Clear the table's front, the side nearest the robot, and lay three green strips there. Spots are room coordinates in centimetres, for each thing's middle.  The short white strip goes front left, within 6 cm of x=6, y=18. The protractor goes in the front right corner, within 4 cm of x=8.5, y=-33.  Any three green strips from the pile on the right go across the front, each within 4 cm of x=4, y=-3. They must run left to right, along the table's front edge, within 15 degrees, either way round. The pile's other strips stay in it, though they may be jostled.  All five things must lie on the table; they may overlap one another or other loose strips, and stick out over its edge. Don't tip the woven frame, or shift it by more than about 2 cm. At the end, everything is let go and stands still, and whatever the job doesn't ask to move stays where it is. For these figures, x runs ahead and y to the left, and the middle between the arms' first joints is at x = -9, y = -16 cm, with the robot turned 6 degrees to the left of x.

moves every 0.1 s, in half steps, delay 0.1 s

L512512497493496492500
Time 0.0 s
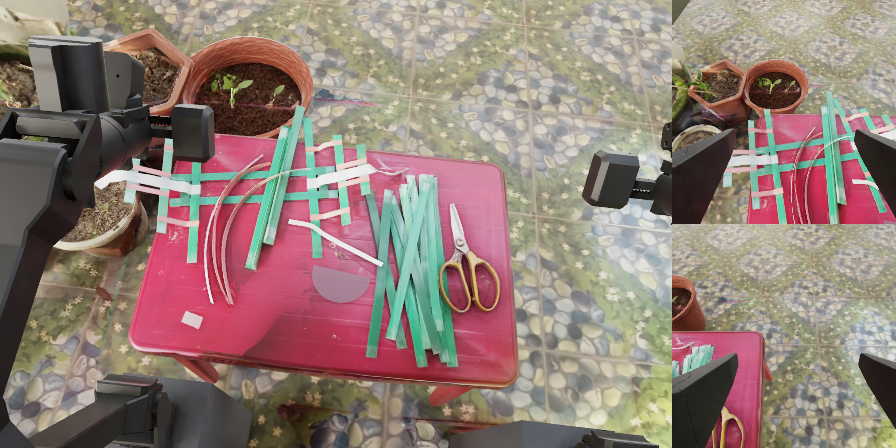C564 R603631337506568573599502490087 L450627353508564577600499490086

L526522494487494483500
L551548487476486470488
L567564482466480462488
L579576479456474459489
L581578479452470463494
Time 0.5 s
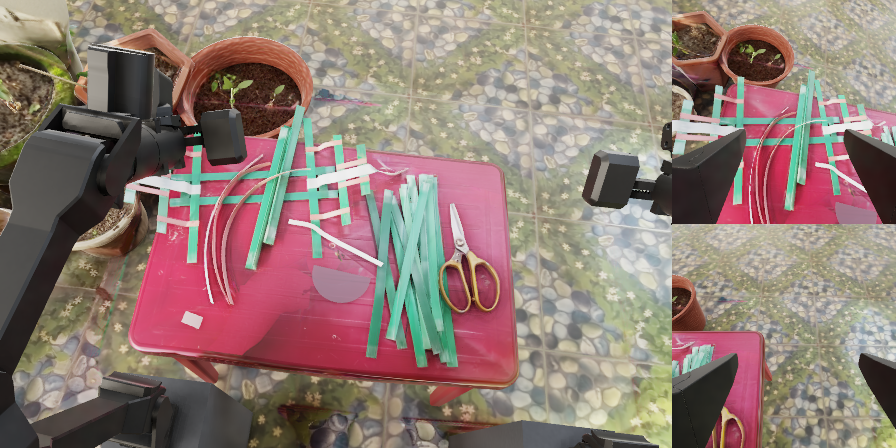C564 R603631337506568573599502490087 L463639349516577561596474507069

L586580477452464469487
L586580477452462473495
L584580477453460481486
L581578479455458485495
L586578477456456493487
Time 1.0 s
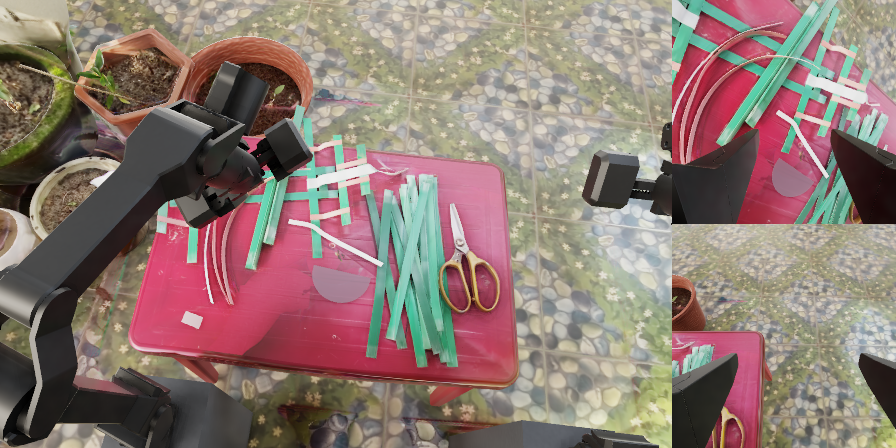C564 R603631337506568573599502490087 L484660343517594531581469550043

L583578479458454499495
L581580479462454506487
L579582481465454510500
L567574484473466512493
L553568487479478515500
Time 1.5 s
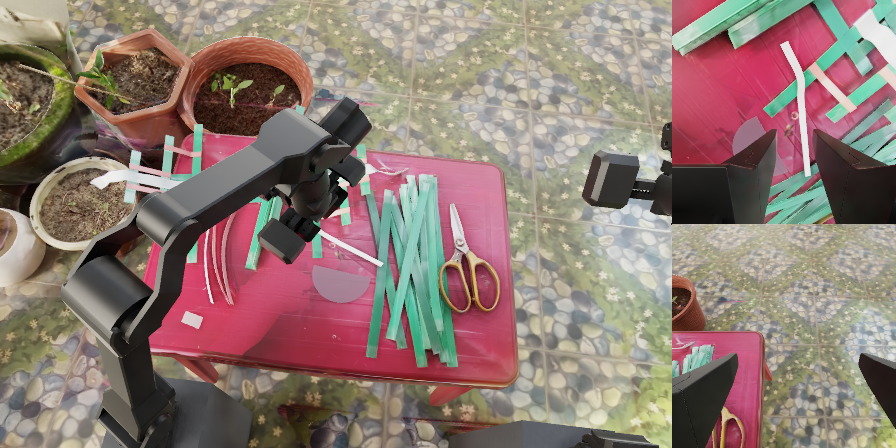C564 R603631337506568573599502490087 L504680337504600504555494583030

L535550492487490511500
L522534495492494505500
L510516499
L502504502
hold
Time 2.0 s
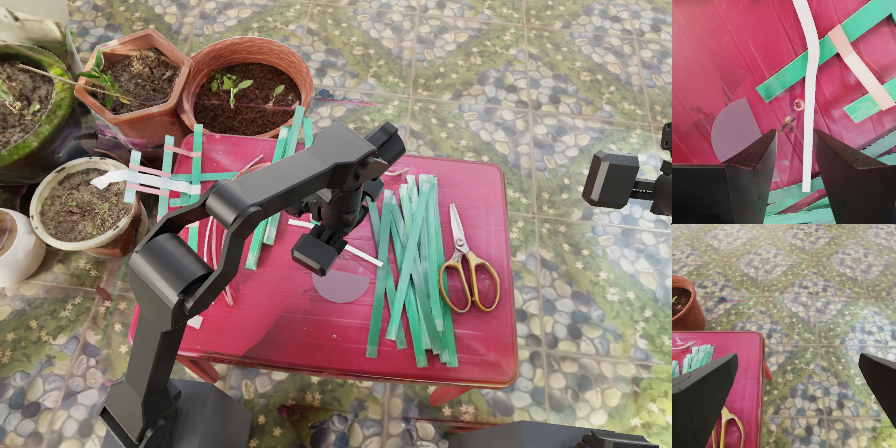C564 R603631337506568573599502490087 L509688336498600497552504585026

hold
L502500502
L504504502
L506506504
L504508502
L504506504
L504508504
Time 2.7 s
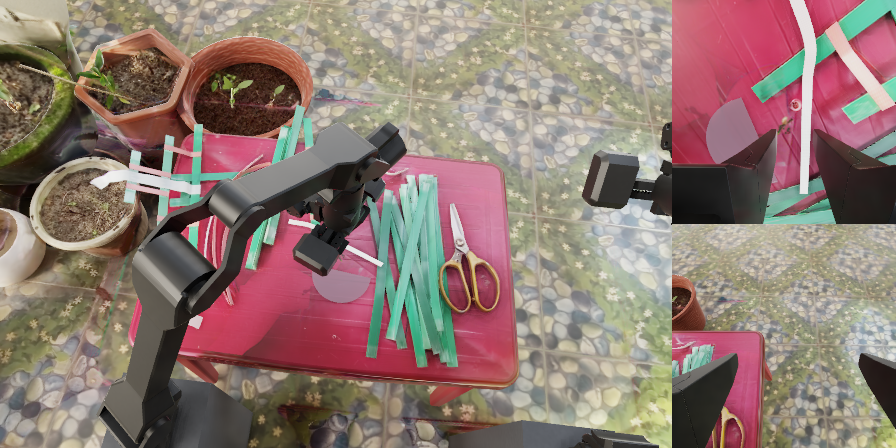C564 R603631337506568573599502490086 L509690336498600497552503585026

L504508504
L504508504
L504506504
L504508504
L504508502
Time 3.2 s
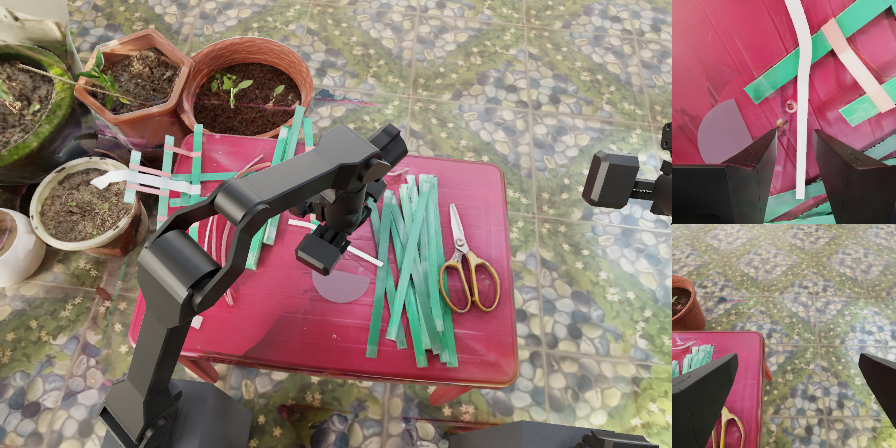C564 R603631337506568573599502490086 L510691337498600497552503585026

L506506502
L504508504
L504508504
L504508504
L504506504
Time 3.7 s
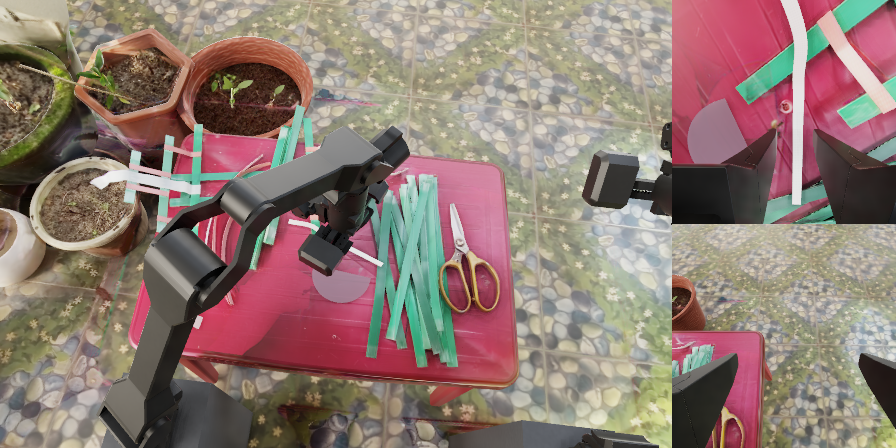C564 R603631337506568573599502490086 L511693338498600497552503585026

L502508502
L500508500
L500510500
L500510500
L500508500
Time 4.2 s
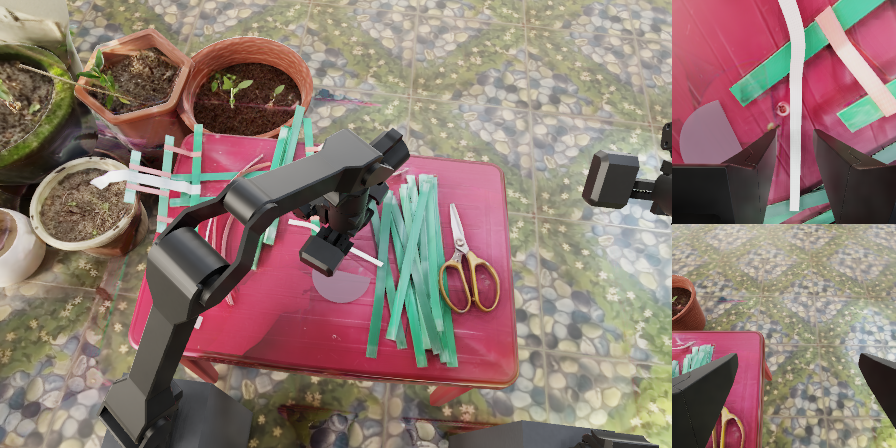C564 R603631337506568573599502490086 L511695338499600497552503585026

L500508500
L500508500
L500508500
L500508500
L500508500
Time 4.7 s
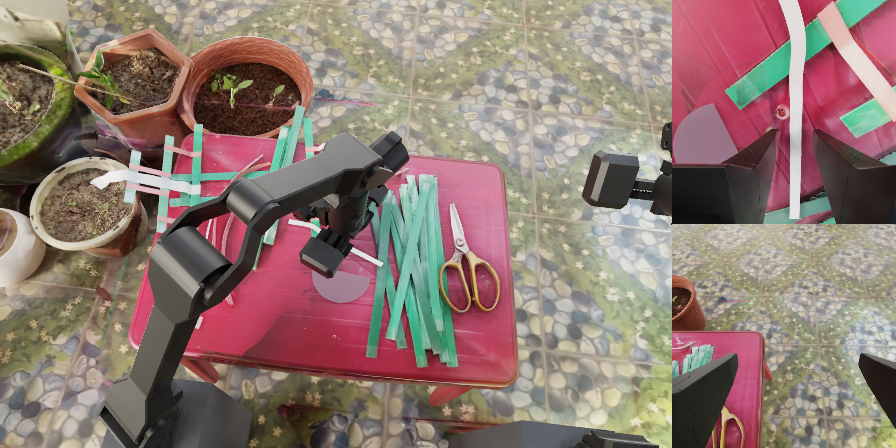C564 R603631337506568573599502490086 L511697338499600497552503585026

L498506500
L500500500
L500500500
hold
hold
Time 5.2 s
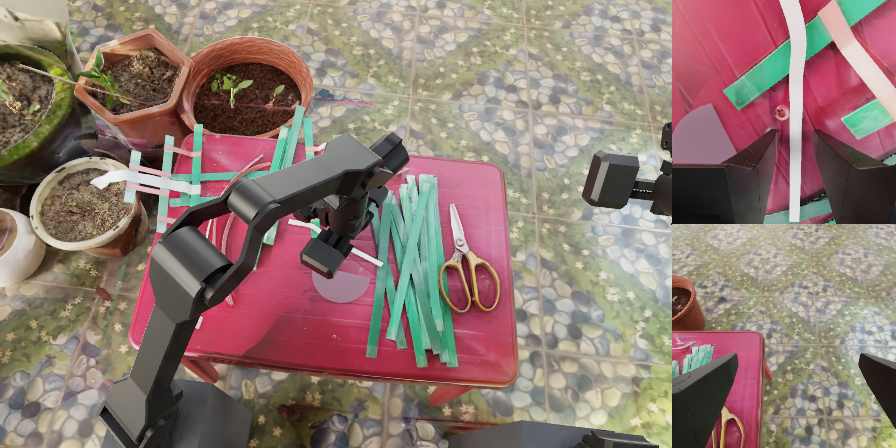C564 R603631337506568573599502490086 L511697338499600497552503585026

L500502500500500500474
L500502500500500500474
L500502500500500500487
L500502500500500500495
L500500500500500500495
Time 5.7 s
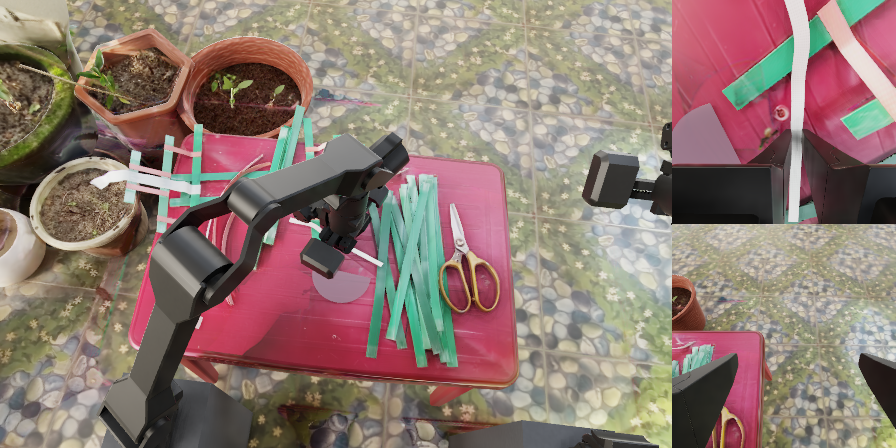C564 R603631337506568573599502490086 L511697338499600497552503585005

L500500500500500500495
L500490500
L500482500
L500460500
L500442500
L502460502
L502484502
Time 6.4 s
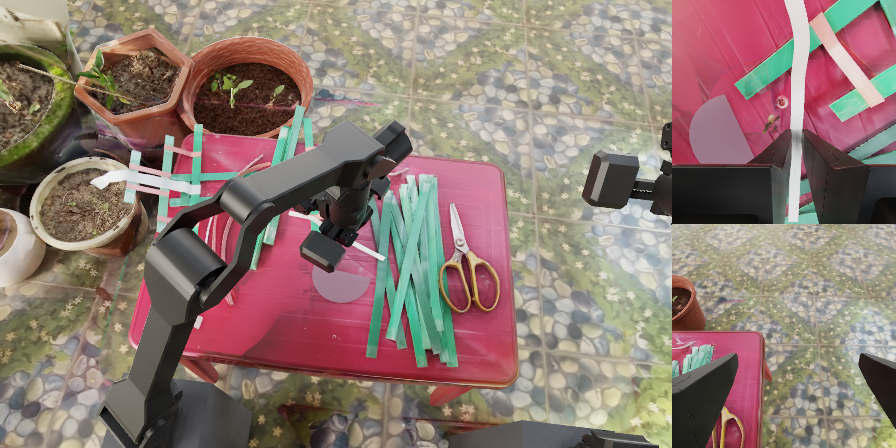C564 R603631337506568573599502490086 L511689338498600497552503585005

hold
hold
hold
R480512497494492498500 L482498493500506500495
R460522494490484497500 L467496486500512500495
R427544487482470493500 L434494472500524500495
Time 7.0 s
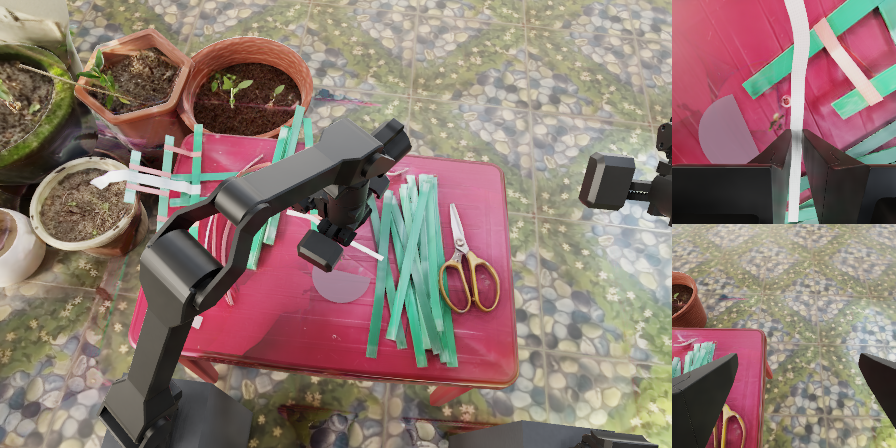C564 R600633337503570571600500495086 L509689337498600497555504584005

R407556484477460491500 L412492465500534500495
R389566481473454488494 L394492457500540500495
R387568479473452488494 L391490455502542500495
R383568479473450484500 L387494451500542500495
R385568479473450484500 L389496453500540500495
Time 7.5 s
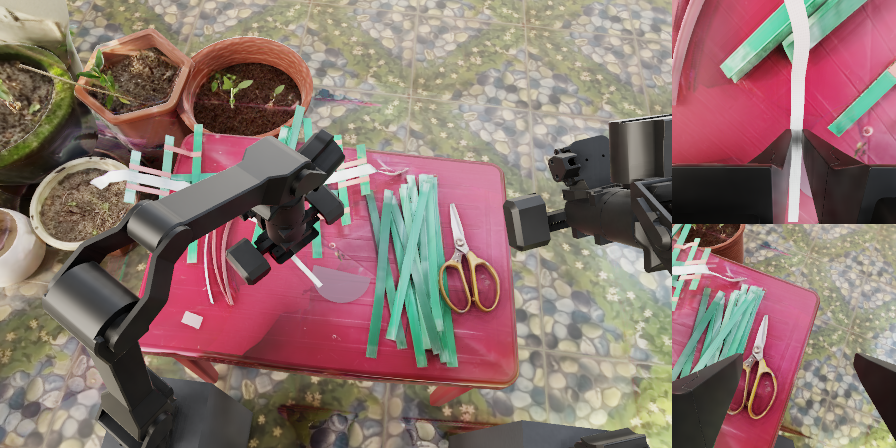C564 R573648331486585551594494535081 L484686327499600497579502562005

R385568479475448482494 L387500453500538500495
R387568479477448483500 L387500453502538500495
R385566479477448481500 L387504453500536500495
R385566479479448479500 L389506453500536500495
R387566481479448477494 L391512453500534500495
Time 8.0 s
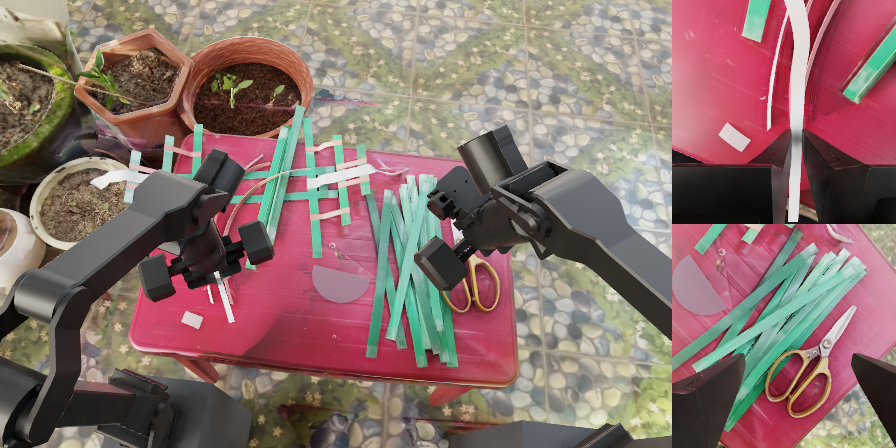C564 R545666325484596525567492574074 L455686315500600498594501534005

R385568481481448477500 L395512453500534500495
R387566481481448479500 L428532469500524500495
R389568479481448479500 L459552483500514500495
R405566482483460479500 L484550493
R421568487485470481500 L494538498
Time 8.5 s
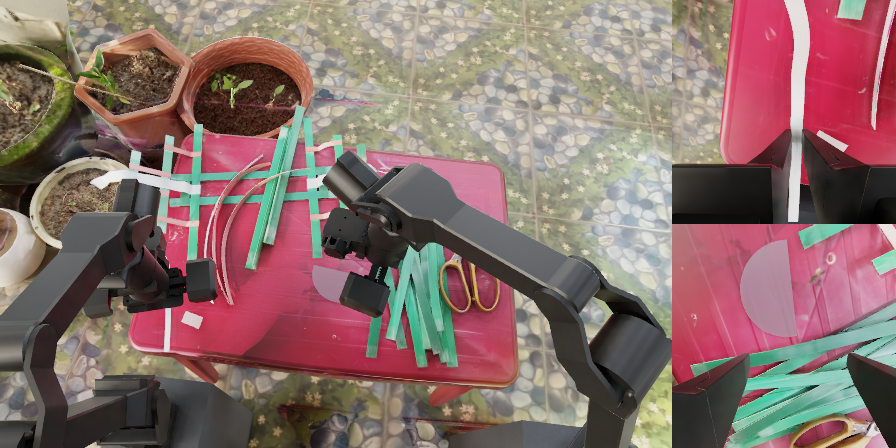C564 R518683320497600503527498596069 L440694308501600498599500517005

R450556493489486487500 L500520498502502500519
R472540496493494492500 L500506500502500500519
R490518499496498496500 L500500500500500500516
R496504500
L500478500
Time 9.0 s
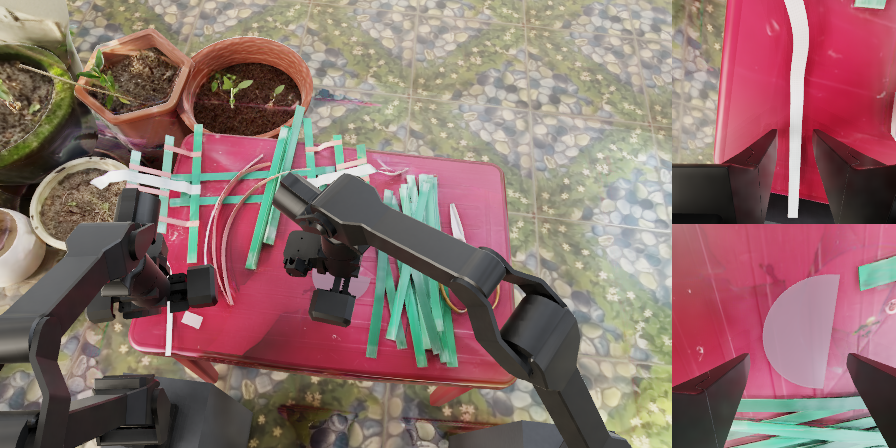C564 R511692319504600497521502598069 L440697308501600498599500516023

L500454500
L493418510504500500500
L487394521510500501500
L478394535516500503500
L473408542518500503500
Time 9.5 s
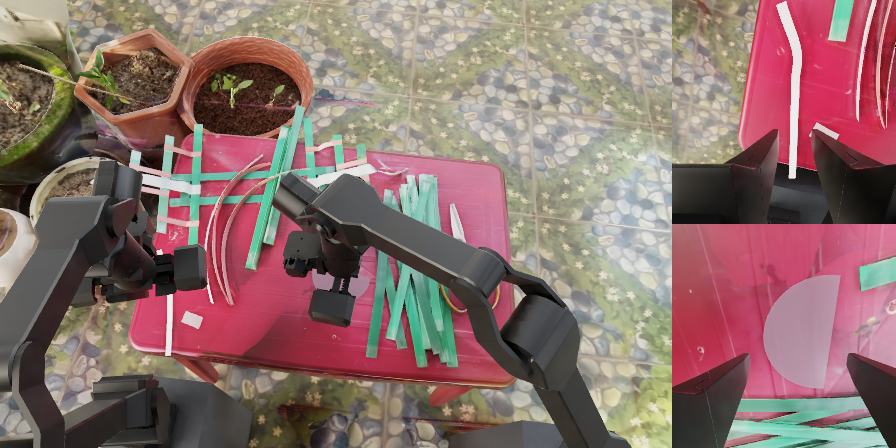C564 R511692319504600497521502598069 L438677312500600504599499517023

L478436535516500503500
L485458523510500503500
L493482512
L498492504
hold
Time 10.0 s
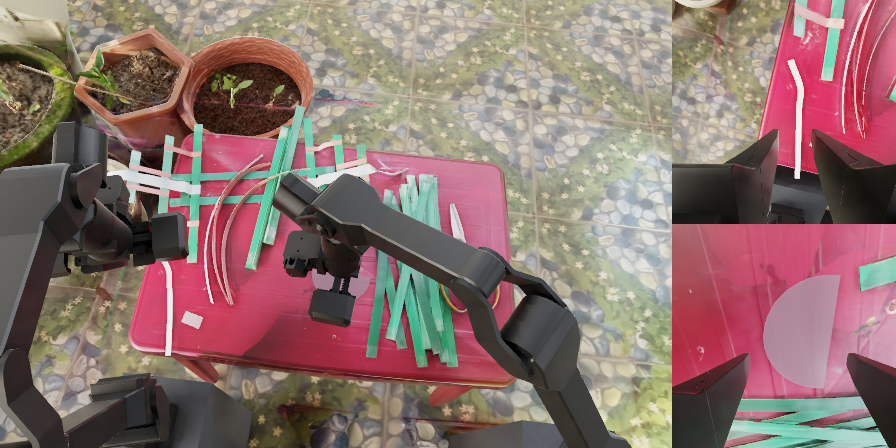C564 R511692319504600497521502598069 L434668318499599512599499517023

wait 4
R496504500
R496506504500504500500
R494508502
R496506504
R496508502500502500500
R494508502
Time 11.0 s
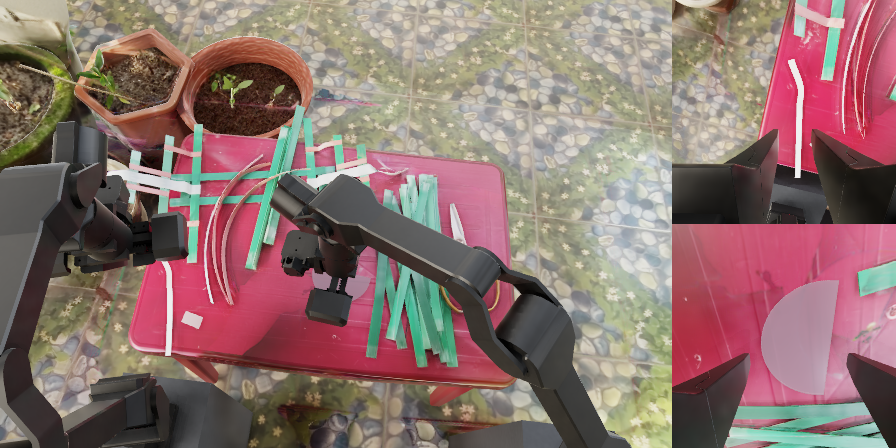C564 R510693319504600497523502597069 L434668318499599512599499517023

R496508500
R498508500
R502510500
R502510500
R502508500
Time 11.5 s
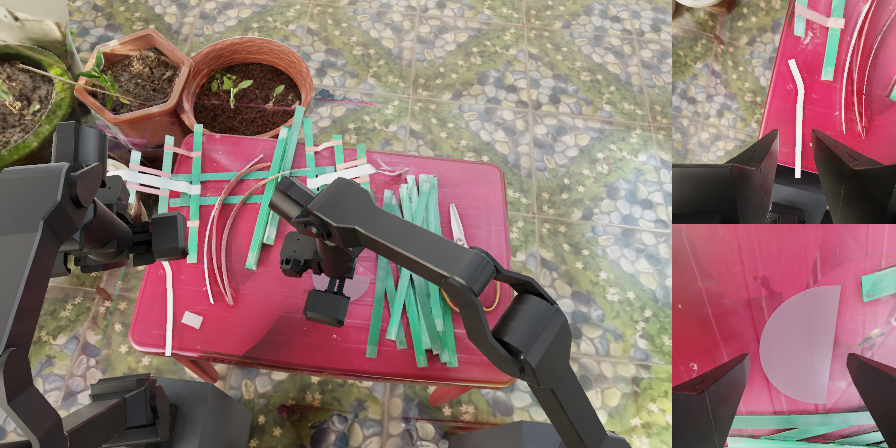C564 R510695319504600497523502597069 L434668318499599512599499517023

R500508500
R500508500
R500508498
R502510498
R502510500
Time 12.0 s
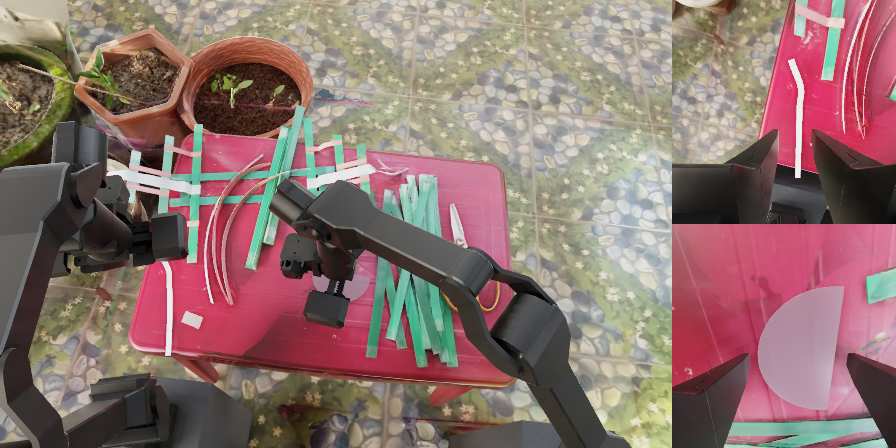C564 R510697319504600497523502597069 L434668318499599512599499517023

R502508500
R500510498
R500500500
R500500500
hold
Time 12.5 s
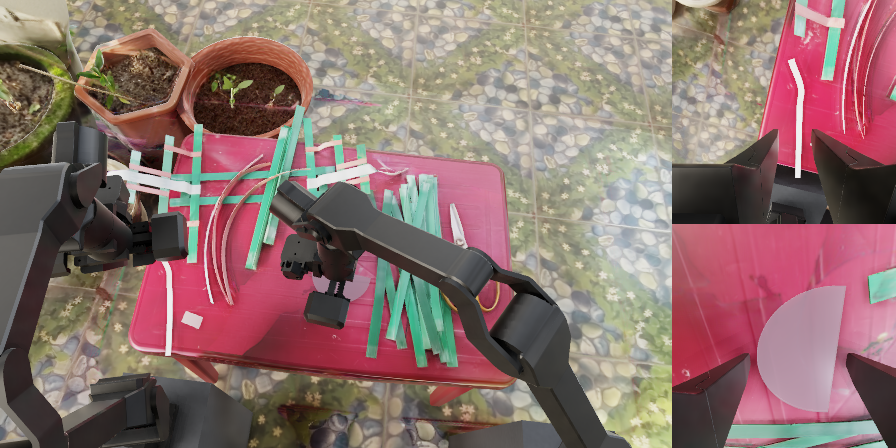C564 R510697320504600497523502597069 L434668318499599511599499517023

hold
R500502500500500500460
R500502500500500500460
R500502498500500500460
R502504498500500500467
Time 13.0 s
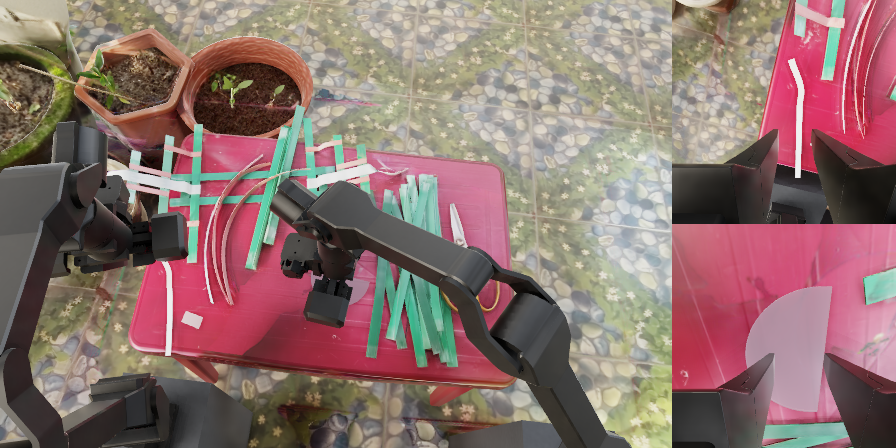C564 R510697320503600498524502597014 L434668318499599511599499517023

R502502498500500500487
hold
hold
hold
hold
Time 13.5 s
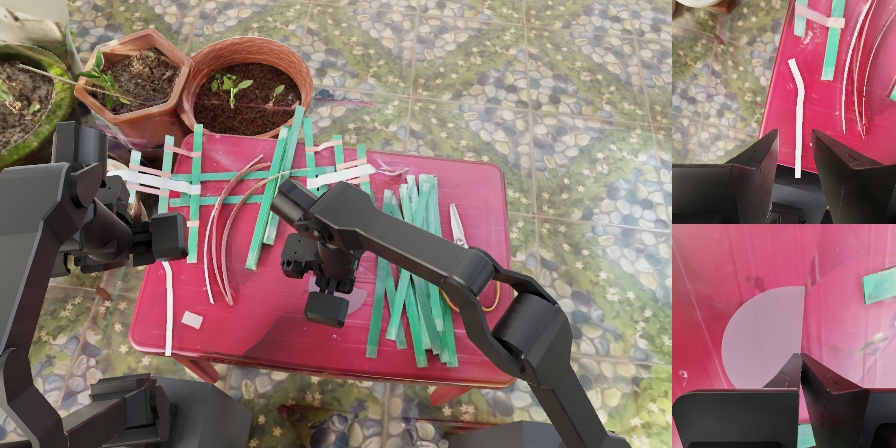C564 R510697320503600498524501597000 L434668318499599511599499517023

R500492498
R500484498
R500462500
R500442502
R498456502
R500482502
R498496502
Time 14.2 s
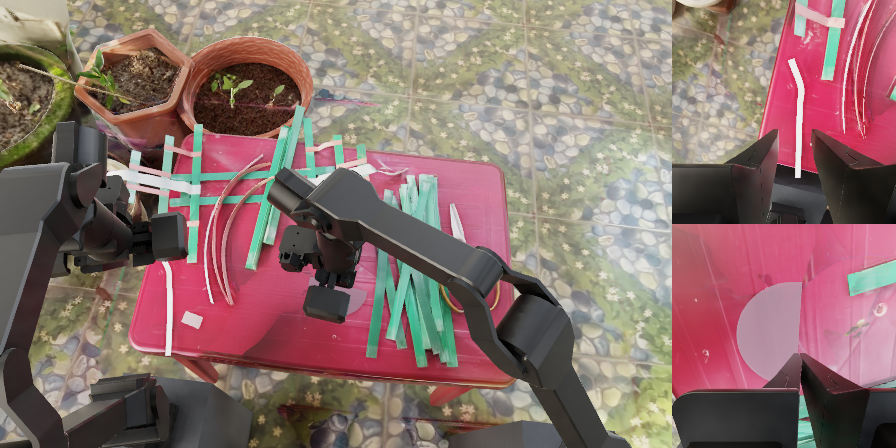C564 R510690320504600497523502597000 L434668318499599511599499517023

R500496502
R500496502
R500496502
R498496500
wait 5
R500502498500500500540
R498504496500500500540
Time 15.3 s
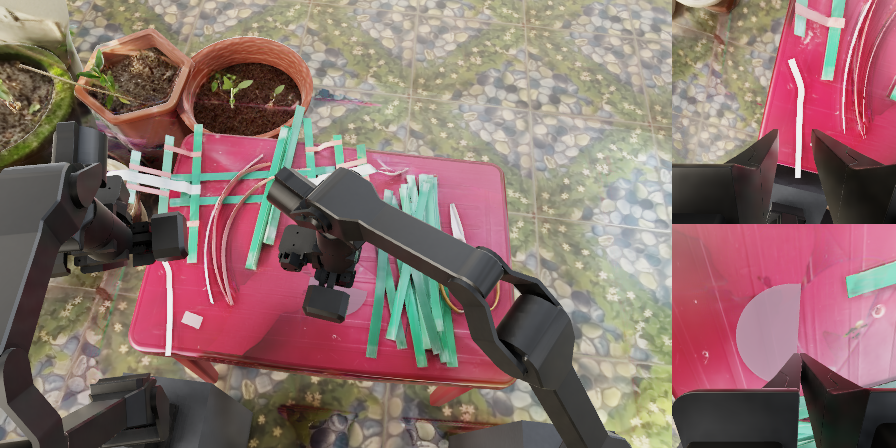C564 R509689320504600498523502597009 L434668318499599511599499517023

R498506492500500500540
R498506494500500500535
R498506494500500498517
R496504494500500498506
R496506492
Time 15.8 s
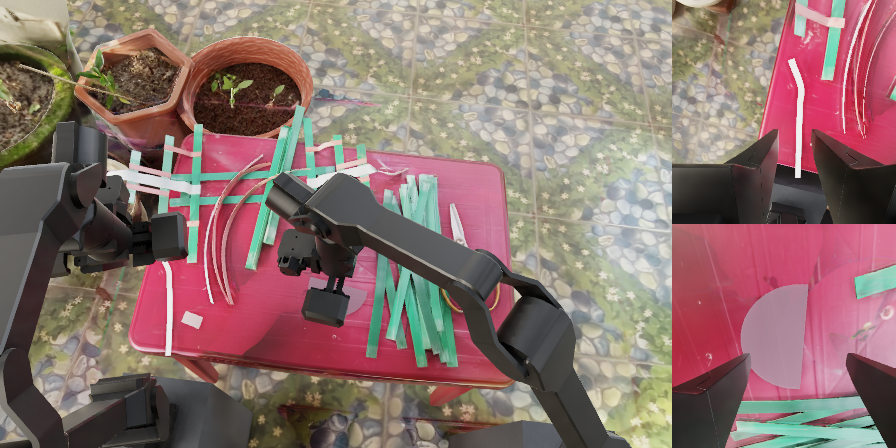C564 R509691318504600497523502597064 L434668318499599511599499517023

R500506494
R498506494
R498504494502502500500
R498506494
R498506494
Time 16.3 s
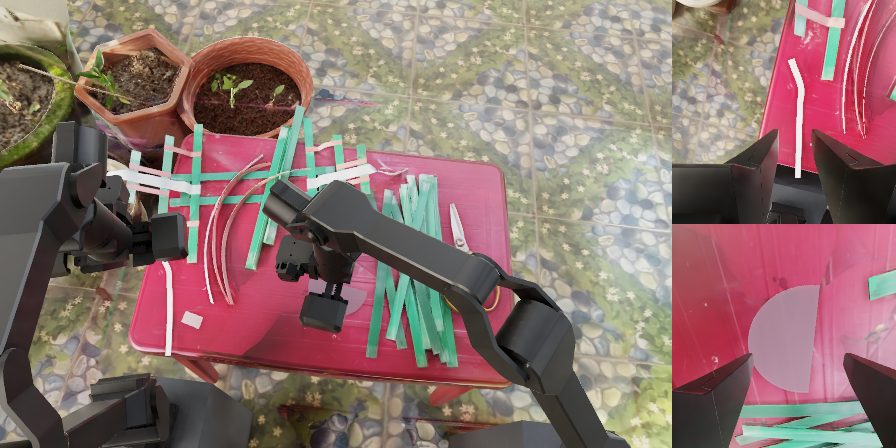C564 R508692316504600498524501597065 L434668318499599511599499517023

R498504494
R498506492
R498506492
R498506494
R498504496
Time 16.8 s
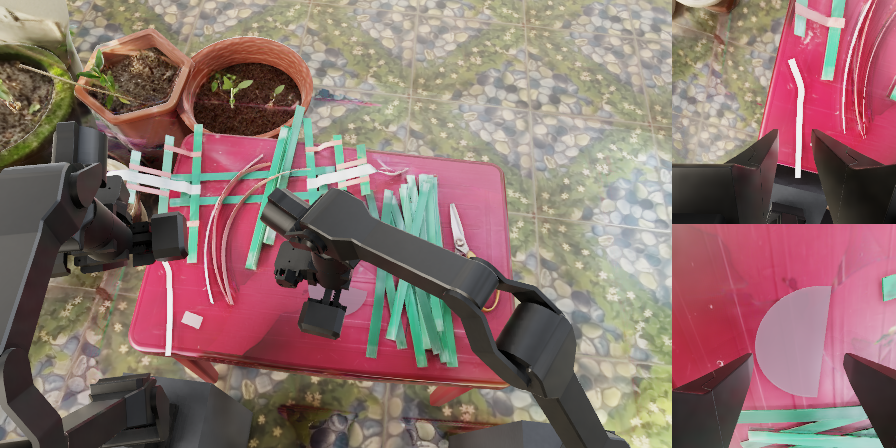C564 R508693315504600498524501597065 L434668318499599511599499517023

R498506494
R498506494
R500504494502500498500
R500504498
R500508498
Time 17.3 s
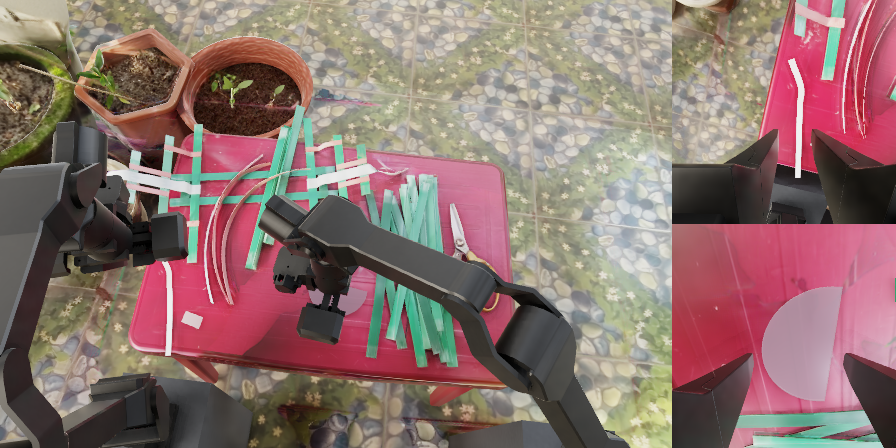C564 R508694313505600499524500597065 L434668318499599511599499517023

R500510500
R500510500
R500506500
R502508500
R500508500
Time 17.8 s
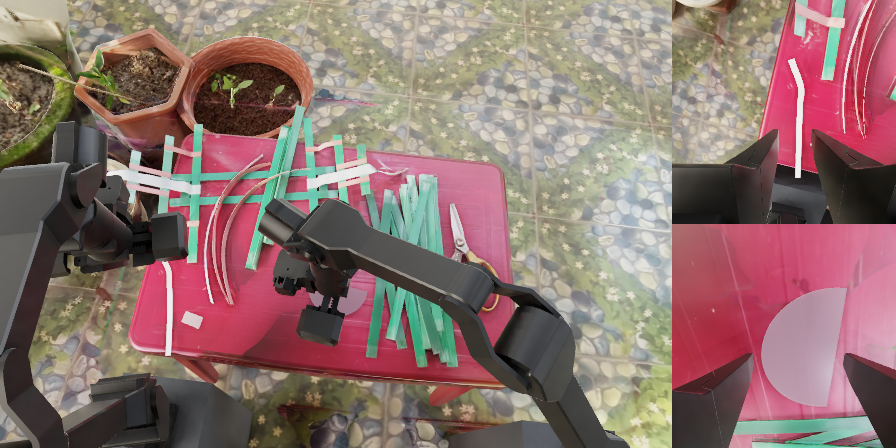C564 R508696313505600499524500597065 L434668318499599511599499517023

R502508500
R502508500
R500510500
R500508500
R500508498
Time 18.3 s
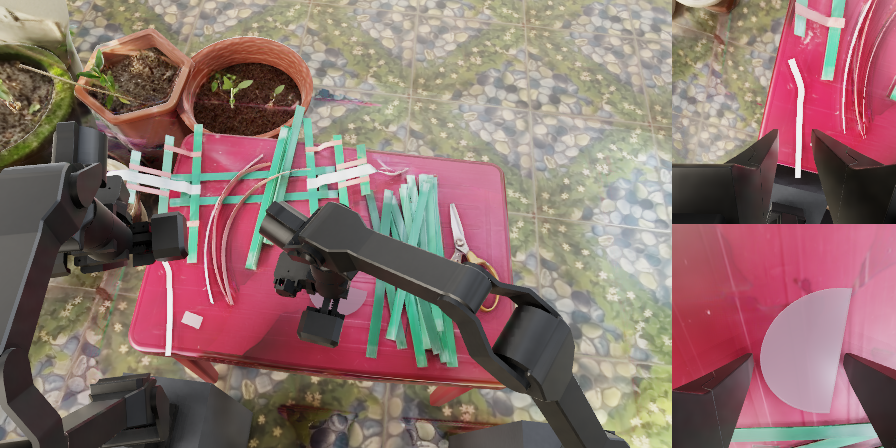C564 R508697313505600499524500597065 L434668318499599511599499517023

R500500500
R500500500
hold
hold
R500502500500500500460
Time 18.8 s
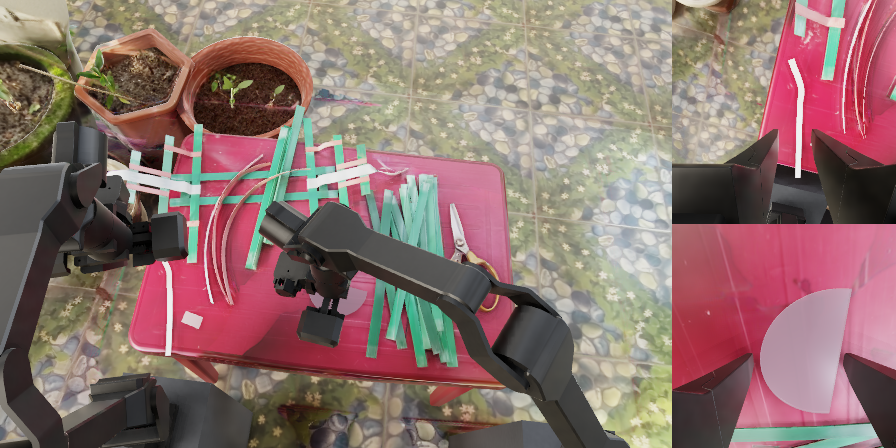C564 R507697313505600499524500597059 L434668318499599511599499517023

R500502500500500500460
R500504500500500500460
R502502500500500500460
R500500500500500500460
R500502500500500500460
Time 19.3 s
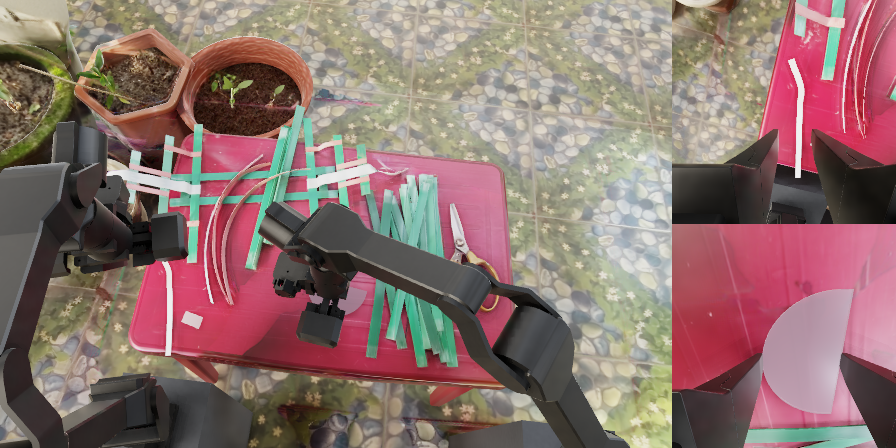C564 R507697313504600499524500597051 L434668318499599511599499517023

R500492500
R502484498
R502462502
R500442500
R498458500
R498484500
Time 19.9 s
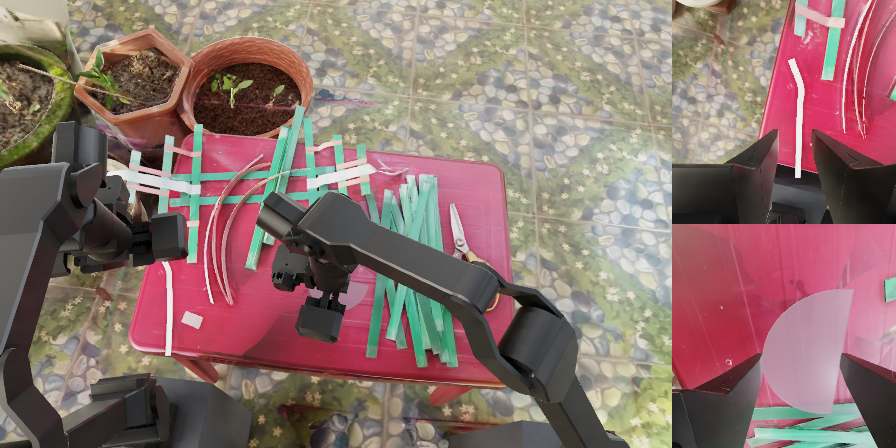C564 R508689313505600499524500597050 L434668318499599511599499517023

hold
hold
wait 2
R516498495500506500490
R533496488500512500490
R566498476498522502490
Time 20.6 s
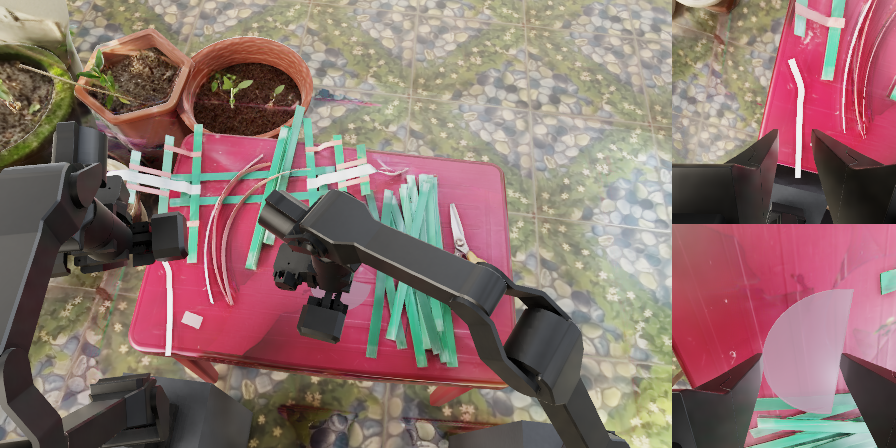C564 R510689312505600499527500596050 L434668318499599511599499517023

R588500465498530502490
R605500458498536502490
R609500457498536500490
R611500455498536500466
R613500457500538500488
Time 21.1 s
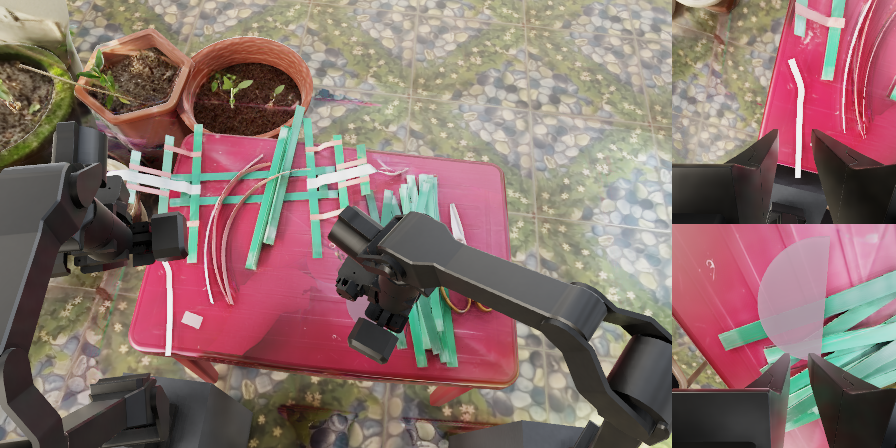C564 R539688302504600497557500582000 L434668318499599511599499517023

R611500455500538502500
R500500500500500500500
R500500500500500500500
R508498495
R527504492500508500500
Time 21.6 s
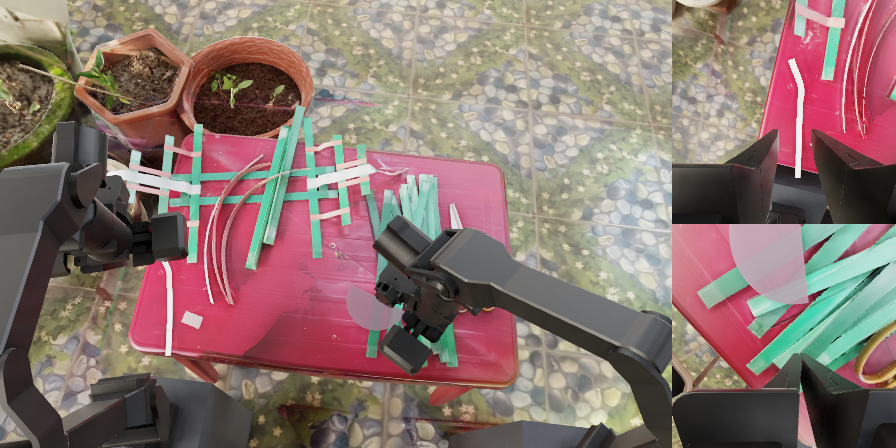C564 R548688298504600497566500575000 L434668318499599511599499517023

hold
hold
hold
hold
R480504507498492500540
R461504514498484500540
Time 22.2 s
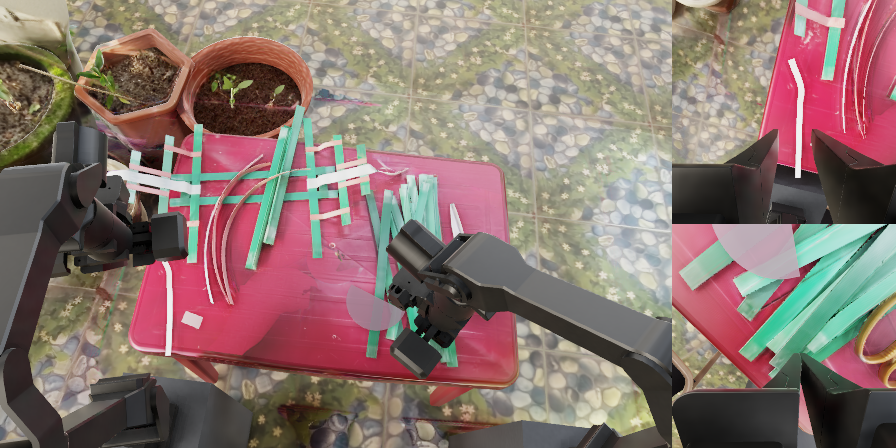C564 R546688299503600498564500577009 L434668318499599511599499517023

R426508530500472500540
R401512540500462500535
R397512540500460500517
R408510536498462500507
R434506526498474500500
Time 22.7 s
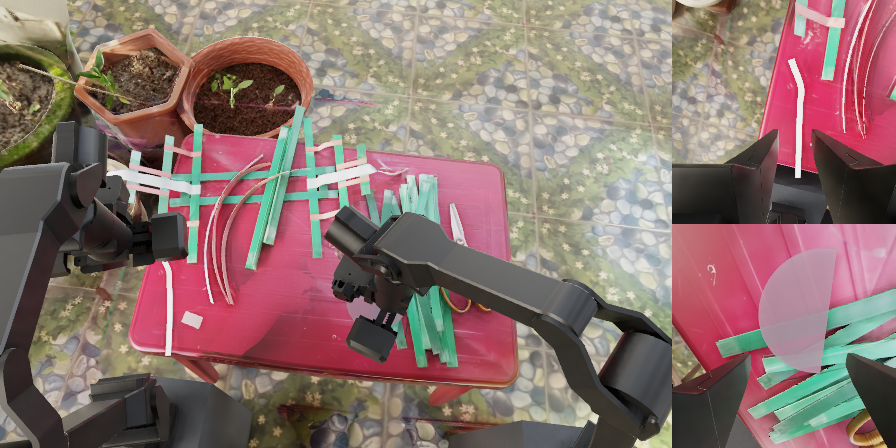C564 R524691308504600497539501592064 L434668318499599511599499517023

R455504517500482500500
R479504509500492500500
R494502504
hold
hold
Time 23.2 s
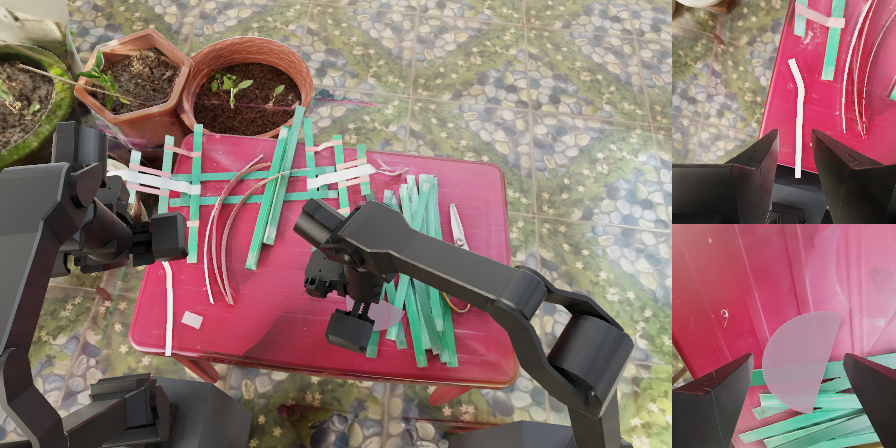C564 R519692310504600497531502595064 L434668318499599511599499517023

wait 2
R498504500502502500506
R500508500502502498506
R500510498502502498500
R500506500
R500506498502502498500
R500506500
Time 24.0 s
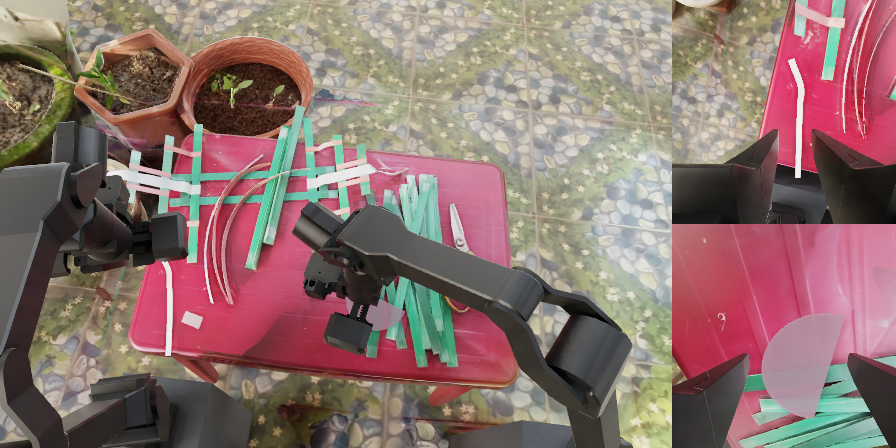C564 R519693309505600498532500595070 L434668318499599511599499517023

R500510500502504500500
R498506500
R500508500
R500508500
R502510500
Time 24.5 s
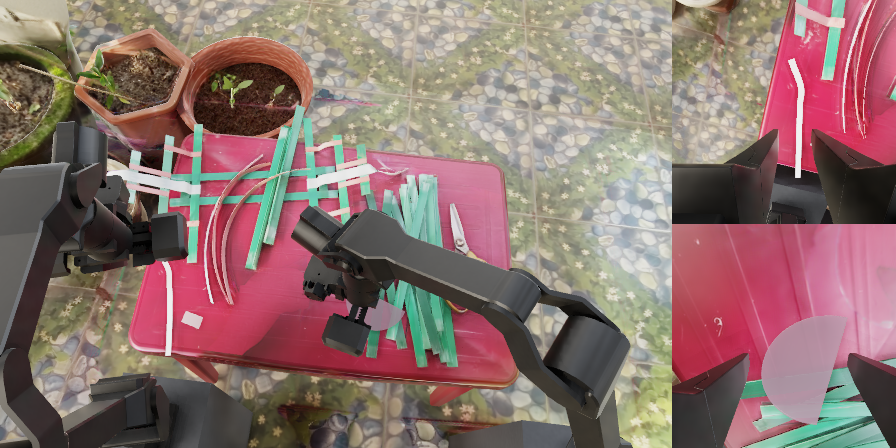C564 R519695309505600499534499594070 L434668318499599511599499517023

R500510500
R500506498
R502506500
R500508500
R500506500
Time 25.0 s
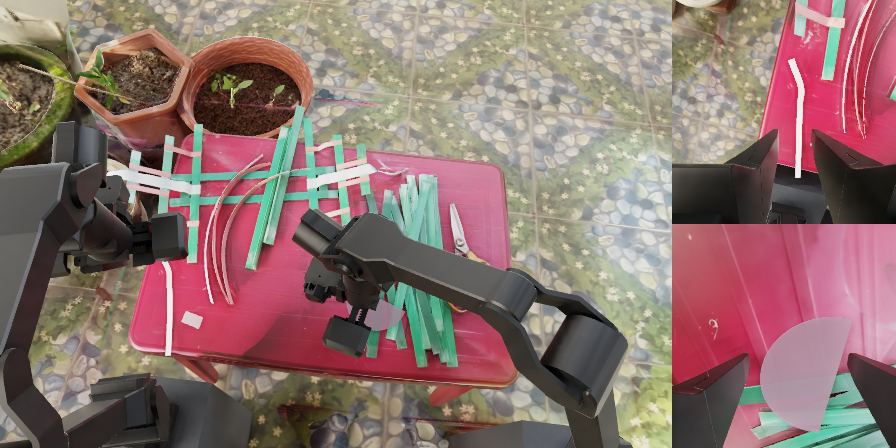C564 R519697309505600499534499594070 L434668318499599511599499517023

R500508500
R500510500
R502508500
R500500500
hold
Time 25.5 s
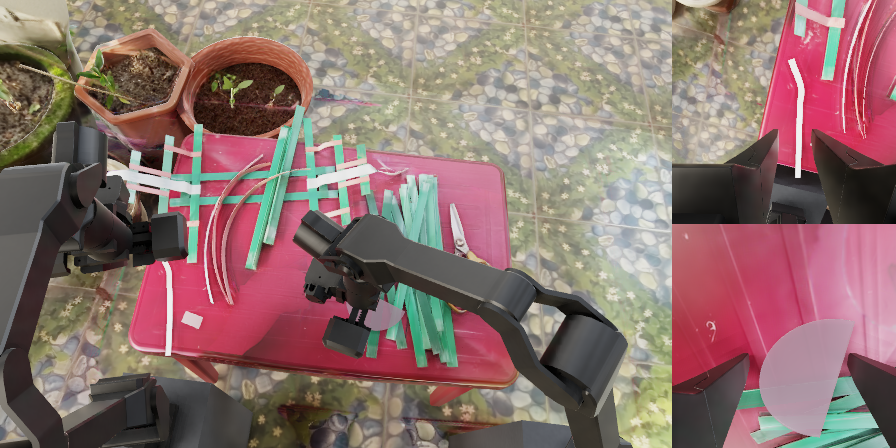C564 R519697309504600499534499594070 L434668318499599511599499517023

hold
hold
R500502500500500500460
R500502500500500500460
R498494504504500502460
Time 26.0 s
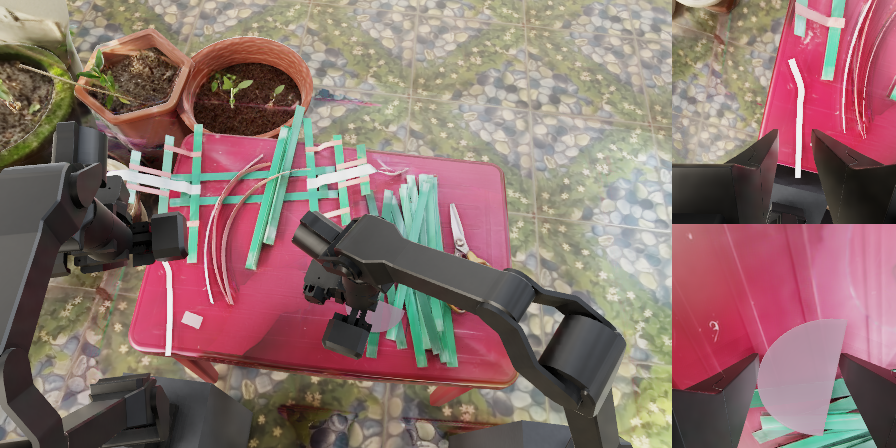C564 R519697309505600498534500594051 L434668318499599511599499517023

R502498500502500500460
R502500502500500500460
R500502500500500500460
R500492500
R502482500
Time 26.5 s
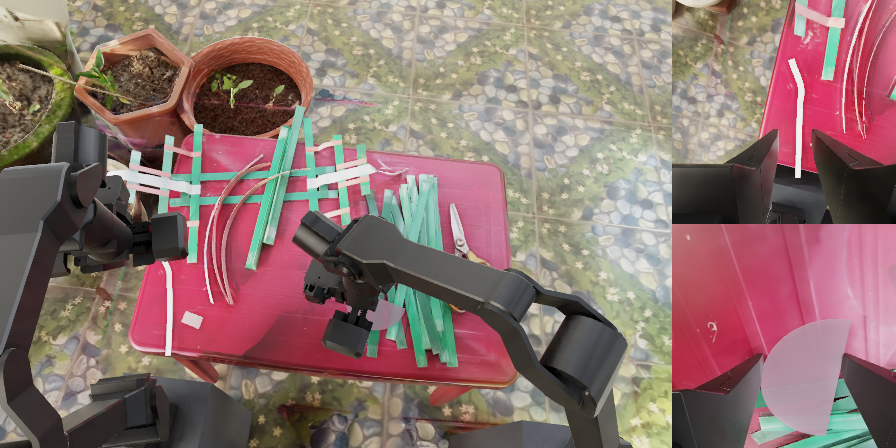C564 R519697309504600499534499594050 L434668318499599511599499517023

R500460500
R498444500
R498460500
R500486500
hold
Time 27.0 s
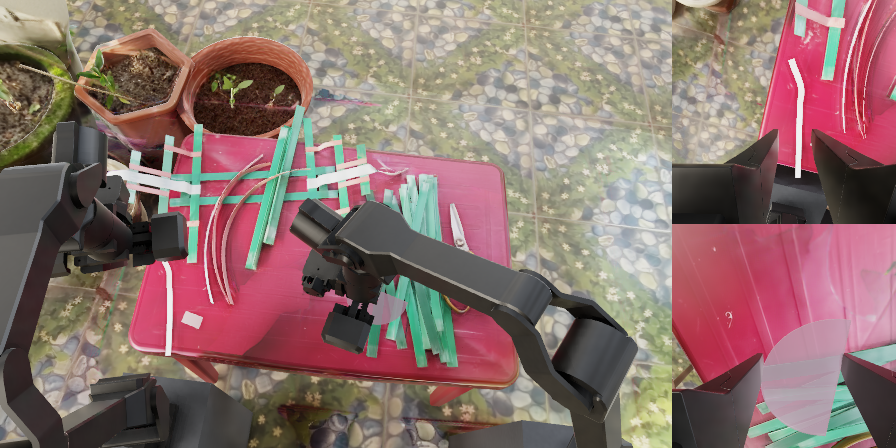C564 R518689309504600499534499594050 L434668318499599511599499517023

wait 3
R518498495498506500490
R537498490498514500490
R563500482498526502490
R584500475500532502490
R598498470500536502490
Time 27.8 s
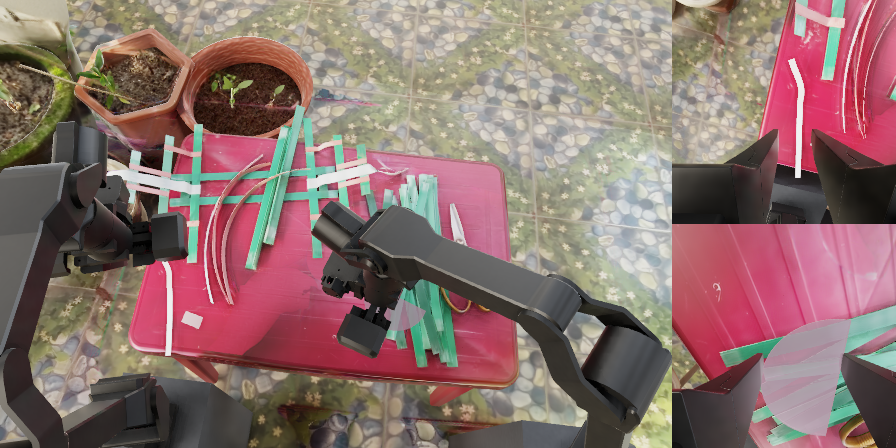C564 R530689306504600498548499588050 L434668318499599511599499517023

R602498470498538500490
R602498470498540502490
R602498470498540502490
R600500470500538502490
R598504470500536500490
